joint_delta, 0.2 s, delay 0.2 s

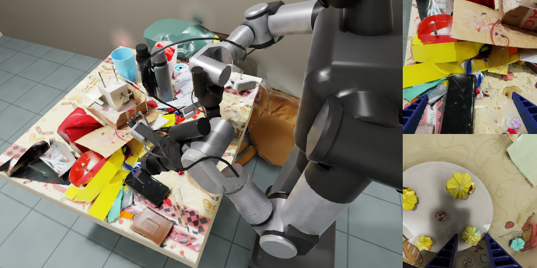R joints -68 -35 68 -95 -67 87 -52, 326 -79 32, 0 0 -100, 58 -82 0, 34. L joints -11 11 4 -137 12 89 87, 435 212 172, 76 -10 -64, -13 -99 1, 103. Camera 144 491 746, 23 -57 -79, -93 -36 -1

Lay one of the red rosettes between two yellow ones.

R488392439369453547574501 L394527414569468652385499
